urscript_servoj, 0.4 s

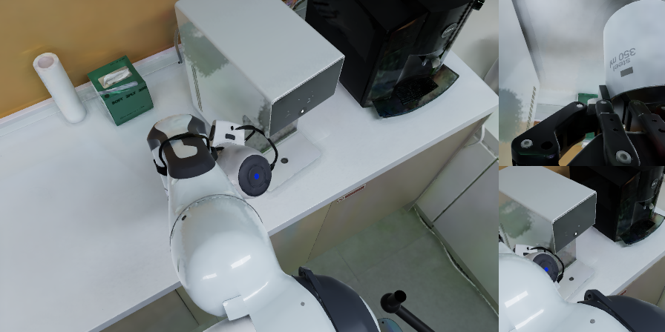R joints 0 17 -6 -121 93 168 -106, 663 -107 120, 66 9 -74, -17 98 -3, 8. Camera 155 26 1019, 41 -23 -88, -48 -88 0
servoj([-0.0041, 0.3047, -0.1003, -2.1137, 1.6290, 2.9344, -1.8529])
rq_move(230)

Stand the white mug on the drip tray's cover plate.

servoj([-0.0362, 0.1188, -0.1176, -2.3155, 1.7223, 2.9434, -1.9133])
rq_move(255)
